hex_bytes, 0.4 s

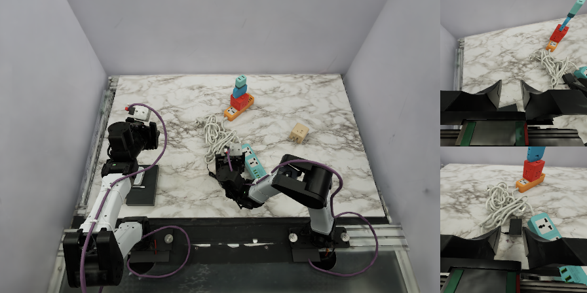R 32 902 469, -8 20 98, 100 1 8, 54. L -241 777 504, 21 34 92, 97 0 -22, 45. Camera 960, 0 87 49, 100 0 0

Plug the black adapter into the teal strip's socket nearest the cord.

7F680A7FD8118017FF65D8008008008008008007F5
